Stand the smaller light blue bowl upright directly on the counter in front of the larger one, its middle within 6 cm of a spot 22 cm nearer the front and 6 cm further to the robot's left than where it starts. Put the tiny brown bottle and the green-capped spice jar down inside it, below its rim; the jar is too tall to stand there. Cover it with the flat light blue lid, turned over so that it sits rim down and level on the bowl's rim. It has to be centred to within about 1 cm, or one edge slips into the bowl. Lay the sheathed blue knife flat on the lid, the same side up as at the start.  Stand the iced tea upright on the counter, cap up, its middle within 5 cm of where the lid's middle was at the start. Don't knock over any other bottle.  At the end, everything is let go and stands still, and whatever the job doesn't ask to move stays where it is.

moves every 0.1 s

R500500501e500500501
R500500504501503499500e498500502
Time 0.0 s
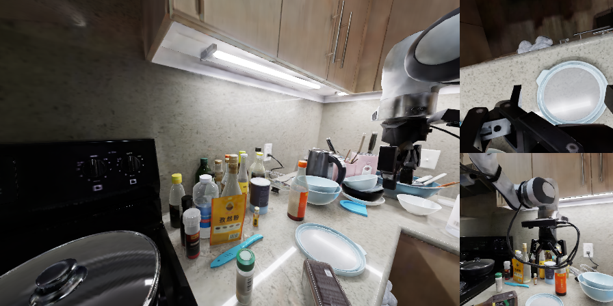C511 R609538333505599488408500462087e635436230

R501500508501506498500e496500505
R501500514502510497500e494501509
R502500521504515496500e491501513
R503500529505518494500e488502518
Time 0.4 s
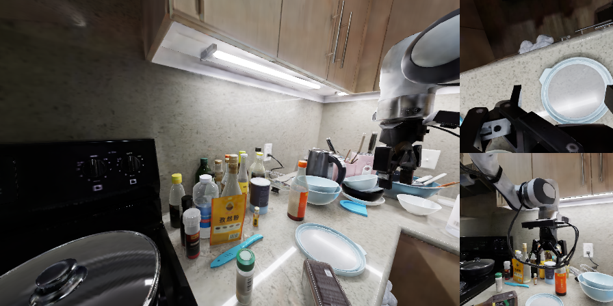C511 R609538335506599489405502470087e634437231

R503501535506522493500e487503522
R504502539507524493500e486504527
R504504543507527492500e486505530
R504505546508529493500e486507533
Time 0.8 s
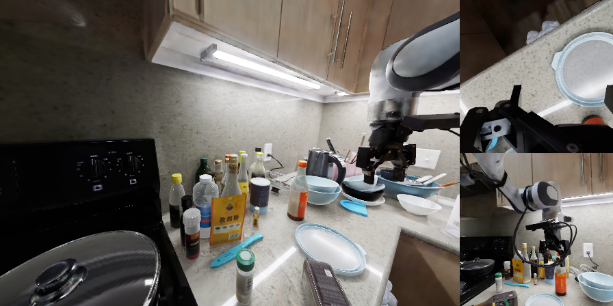C511 R609539342508599492401507490087e631437235

R503507549508531493500e488508536
R502508550509532494500e489510538
R501509552509534495500e491511540
R501510553509535496500e494513541
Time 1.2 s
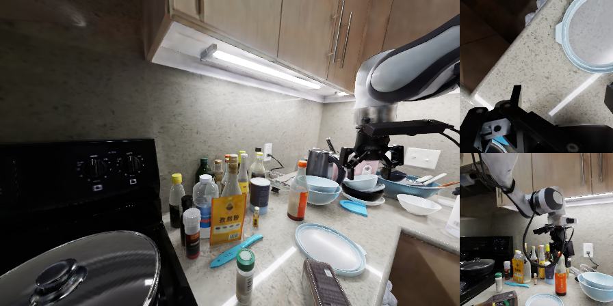C511 R610542353511599496403512522087e628439244

R501511553509536498500e498515542
R501512554509536500500e501516542
R501512554509536501500e504517542
R501512553509536502500e507518541
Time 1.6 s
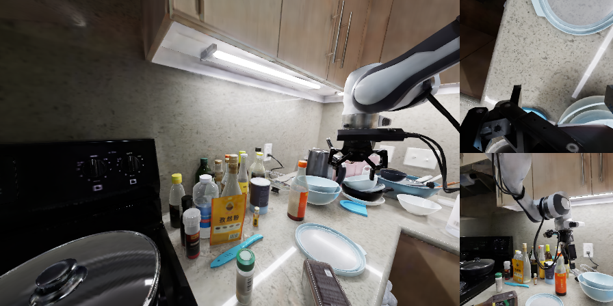C511 R610546368511599500420509559087e629443255

R500511552509536503500e510519540
R500510551509536505500e512519538
R501509549508535506500e514520535
R502507547507534507500e515520533
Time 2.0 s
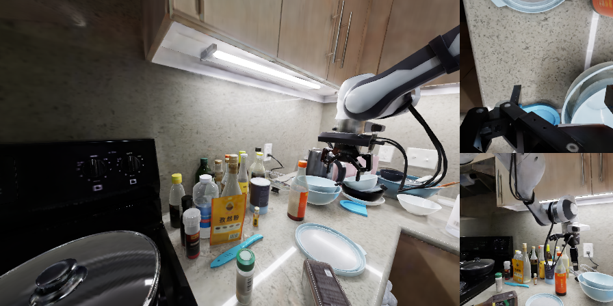C511 R610550380507600505445500584087e632448265

R503506545507533507500e516520531
R503504543507531507500e516519528
R503503540506528507500e516518525
R503501536505526507500e516517522
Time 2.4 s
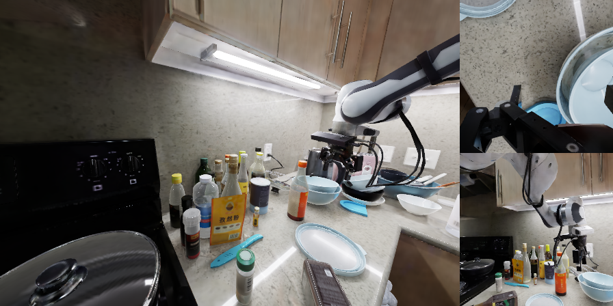C511 R611551389502600509473492596087e636452271

R503500532505523507500e515515519
R504499528504519506500e513513515
R503499523504515505500e511511512
R502498518503510503500e508508509
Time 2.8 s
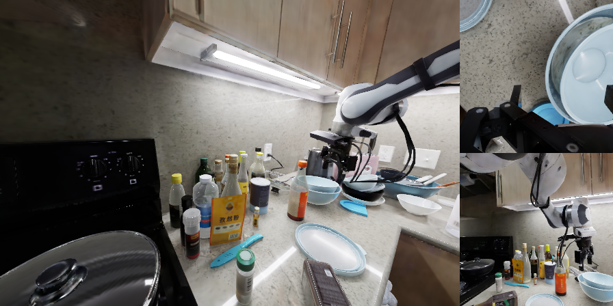C511 R613552395498599511491489599087e639455275

R501498513502507502500e505506507
R500497510502504501500
R500497509502503500500
R500497508
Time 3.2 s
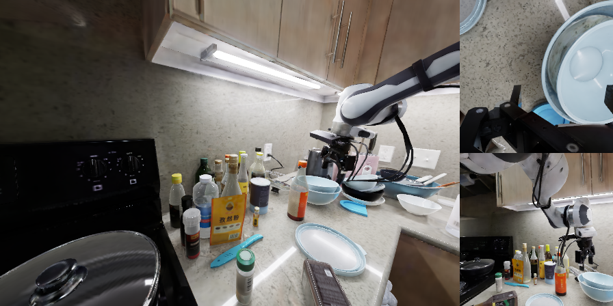C511 R613552397498599512494488599087e639456276

R501497507
R501498506
R501499504
R501500502
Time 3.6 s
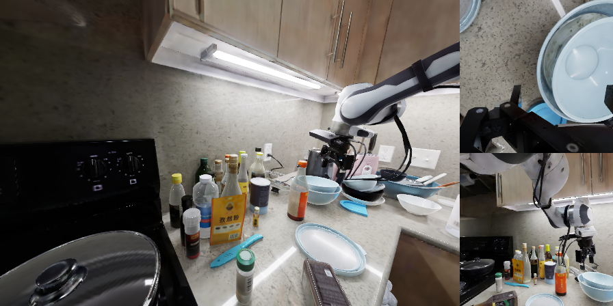C511 R613551398498599513496487599087e640456276

hold
hold
hold
hold
R505513503500500501460
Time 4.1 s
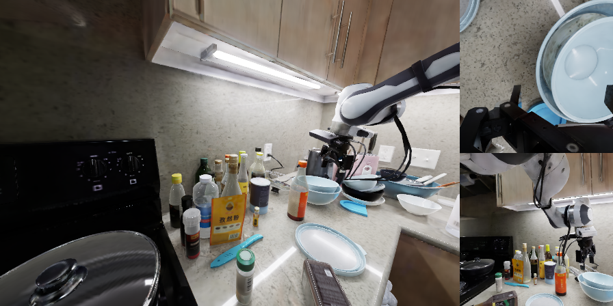C511 R613551398498599513496487599087e640456276

R510525506500500501460
R513534508499499501460
R511530506499499501460
R508527505499499500463
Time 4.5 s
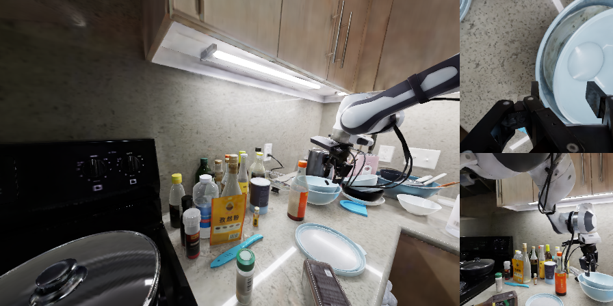C511 R616560400497599513497487599049e642459280

R505522505500499500473
R503518505500498500482
R502516504500498499492
R503514504
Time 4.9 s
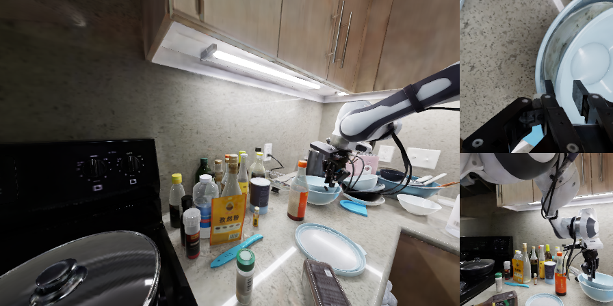C511 R616565401496599512497487599026e643462282

R503512504
R502511503
R502510503
R502510503
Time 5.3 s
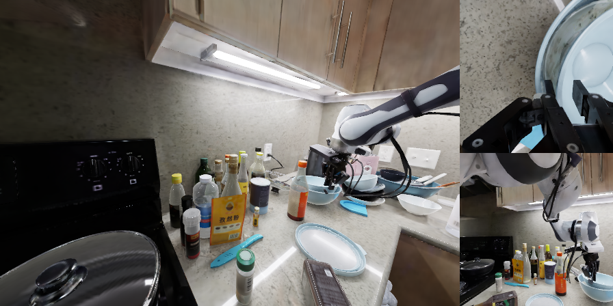C511 R616569401496599512496487599026e644464283

R502508503
R502506503
R502503502
R501502502
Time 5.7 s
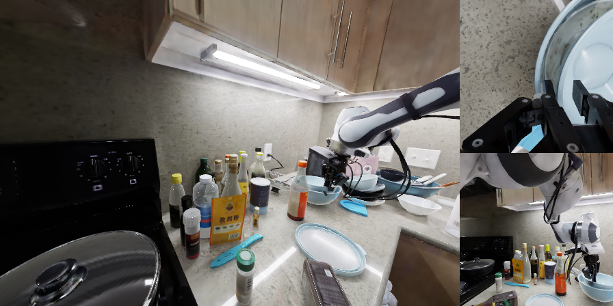C511 R617570402496599512496487599026e644464284

R501501501
R501501501
hold
hold
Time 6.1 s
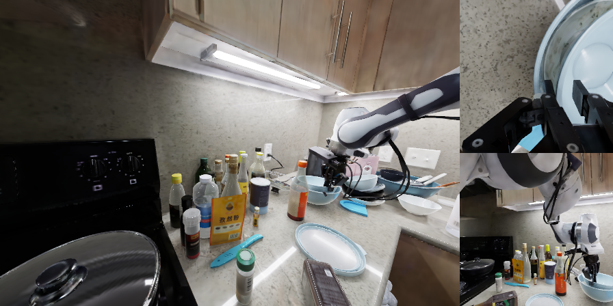C511 R617571402497599513496487599026e643465284

hold
hold
hold
hold
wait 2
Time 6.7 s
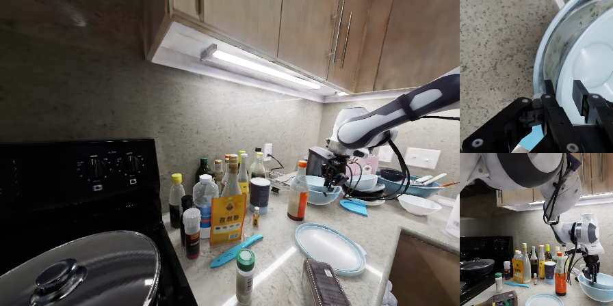C511 R617571402497599513496487599026e642465284

R500500498500500501473
R500501497500500501473
R500501496500500501477
R500502496500500501487
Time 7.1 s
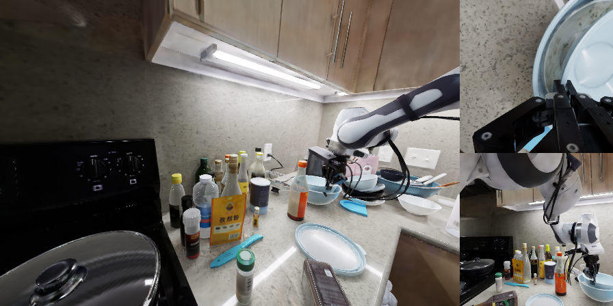C511 R617571402497599513495487599005e643465284

R500502496500500501494
R500501496500500501494
R500501496500500501494
R500501496
R500501496
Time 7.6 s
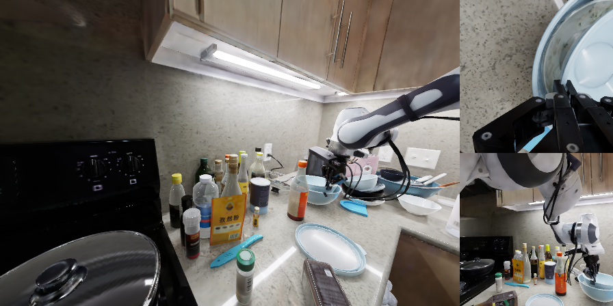C511 R617571402497599513495487599005e643465284

R500501495
R500501495
R500501495
R500501496
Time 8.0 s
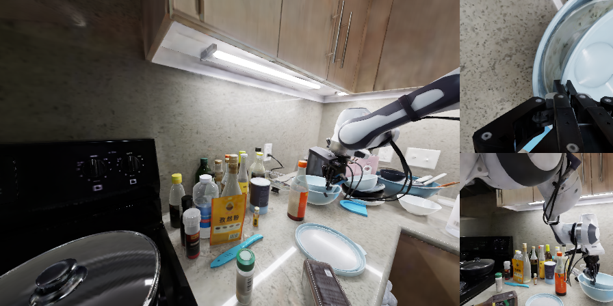C511 R617571402497599514495486599005e643464284

R500501496
R499501497
R499501497
R499501498
R499501498
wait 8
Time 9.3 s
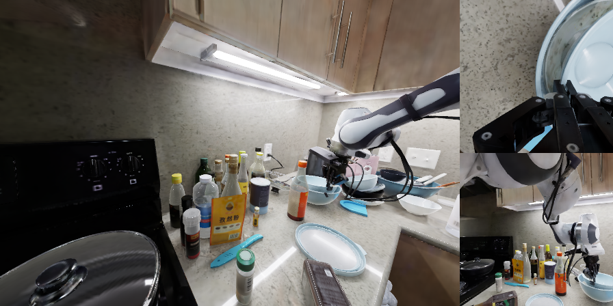C511 R617571402497599513495486599005e643464284

hold
hold
hold
R500479500
R499457500
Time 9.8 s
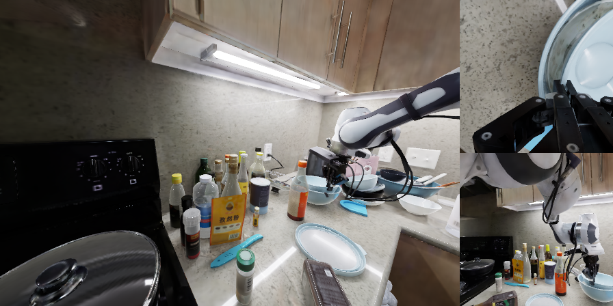C511 R617571401496599512495487599005e643464283

R500437497
R503420498503501499494
R508429488504501499494
R513444477505501499494
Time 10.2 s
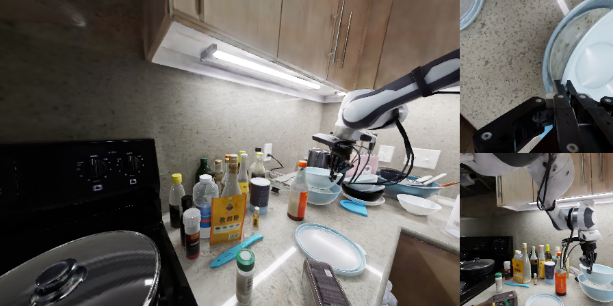C511 R616554396495599510495490599005e642457276

R515463469505501498494
R518478461505501498494
R519486459506501498494
R518489460508500498494
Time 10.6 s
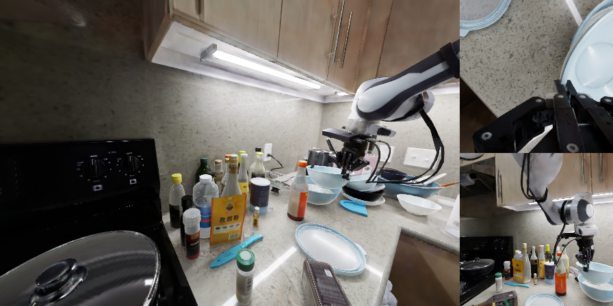C511 R619550384495599509495491599005e640448265

R519489459508501498494
R519488459509501498494
R519487460509501497494
R519490461509501497494
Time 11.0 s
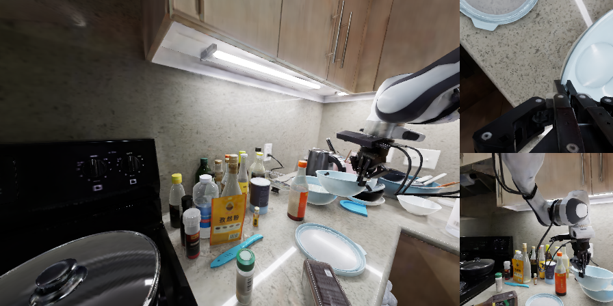C511 R622551369495599510495490599005e636442253

R519493462509500497494
R518495464510500497494
R518503469510500497494
R517510474509501497494
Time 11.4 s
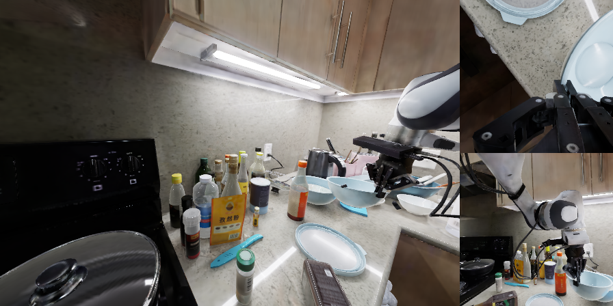C511 R626556356495599512495488599005e631438242

R516515478509501497494
R514521485508500497494
R512524490508500498494
R510523495508500498494
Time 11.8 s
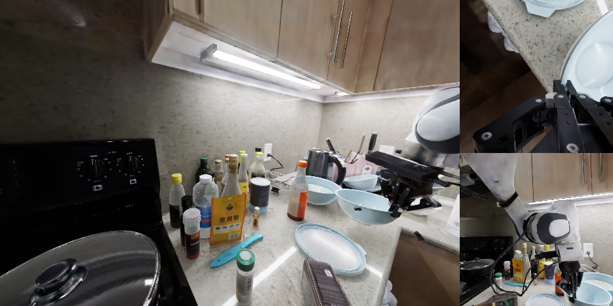C511 R629566345497599513496487599005e629438238

R508514503508500499494
R506511510507500499494
R504509516507499499494
R503509520507499499494
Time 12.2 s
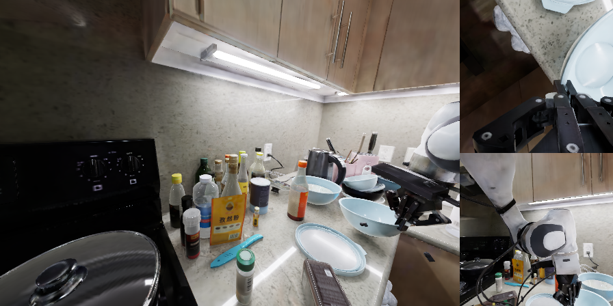C511 R630573341497599513496487599005e630438240

R503509521507499499494
R503507521507500499494
R503505522507500499494
R502503522506501499494
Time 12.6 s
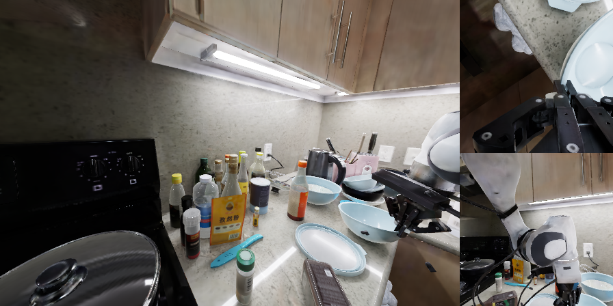C511 R630577341497599514494486599005e632439243

R502501522506501499494
R501502520506501499494
R501503520506501499494
R501502519505502499494
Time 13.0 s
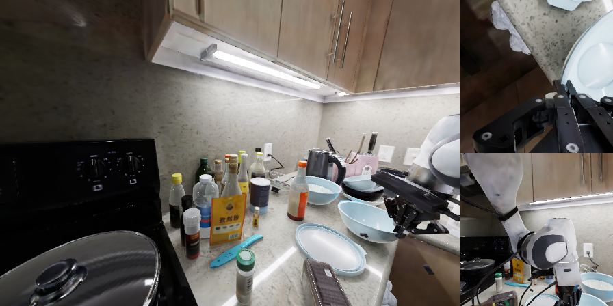C511 R630579342498599515494485599005e633439245

R501500518505502500494
R501499518505502500494
R501498518505501500494
R501498518505501500494
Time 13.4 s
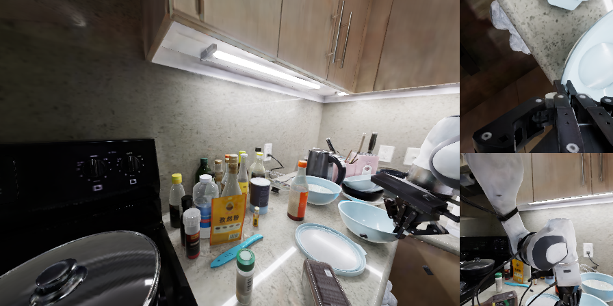C511 R630579342498599515494485599005e633439245

R501498518505501500494
R500498517504501500494
R499497514503501500494
R499496511
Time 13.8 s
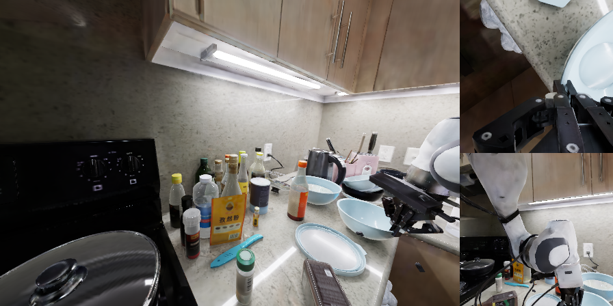C511 R631580345498598518495482598005e635440247

R499496507
R499496504
R500496501
R500497500
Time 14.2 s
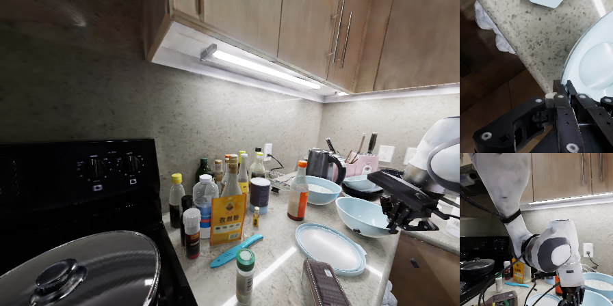C511 R631579347498598519496481598005e635440248

R500498499
R500498498
R500498498
R500498498
R500498498
R500498498
R500499498
R501499497
R501500497
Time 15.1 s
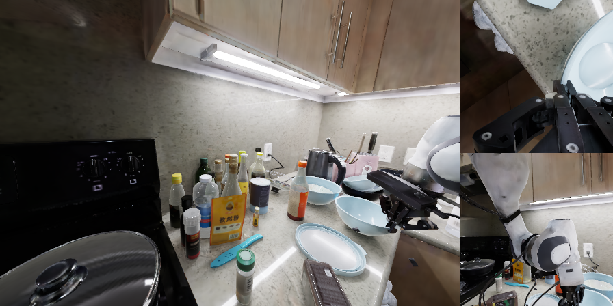C511 R630579347498598520495480598005e635440248

R501501497
R501501497
R501501497
R500501498
R500500498
hold
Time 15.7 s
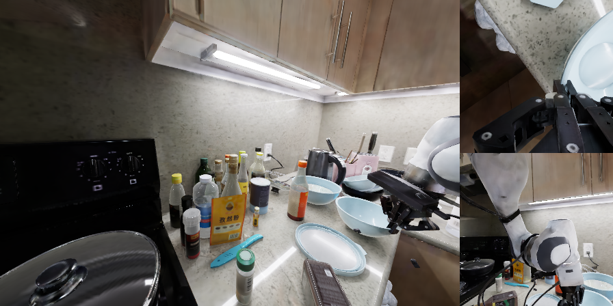C511 R631579346498598519496481598005e635440247

hold
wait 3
R500500500500500500540
R500500500500500500540
R500500500500500500540
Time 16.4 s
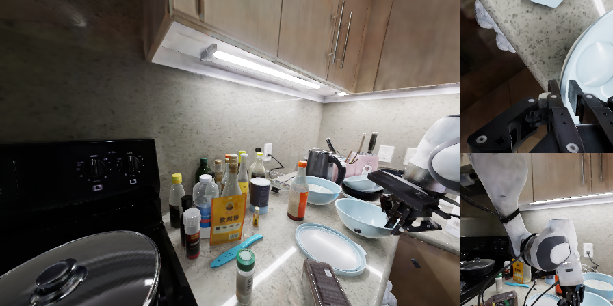C511 R631578346498598519495480598021e634440247

R499501500500500500540
R499502499500500500534
R499503499500500500524
R500502499500500500515
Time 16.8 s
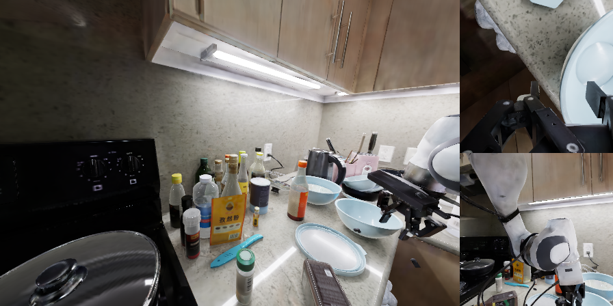C511 R630578346498598519496481598057e634440247

R500502500500500500505
hold
hold
hold
hold
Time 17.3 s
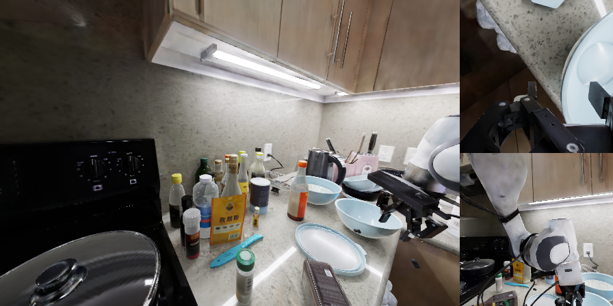C511 R630578346499598519496481598059e634440247

hold
hold
hold
R499478497
R499455492500499501500
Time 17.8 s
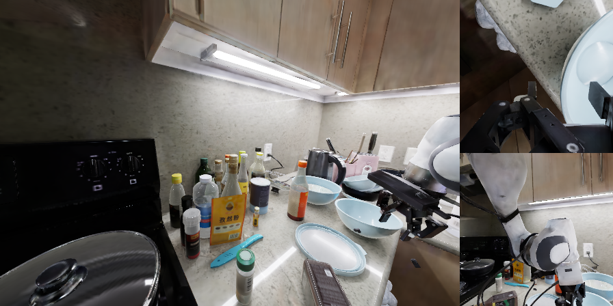C511 R631577346498598519497481598059e633439245

R482443486498497505500
R464436481497495508500
R449449481496493511500
R445464482496492512500
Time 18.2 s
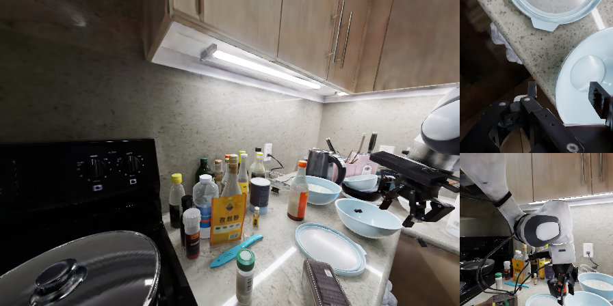C511 R622563342492598516496483599059e626437233

R447478484496492513500
R461488490496494511500
R461491492496494512500
R457490493496494513500
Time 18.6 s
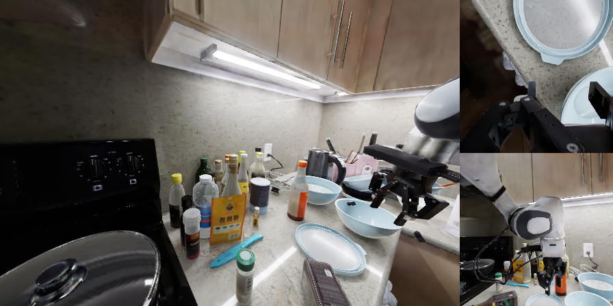C511 R610560338483598512494487599059e624437228

R450489492495493515500
R458490495496493512500
R456489495496493513500
R453489495496493514500
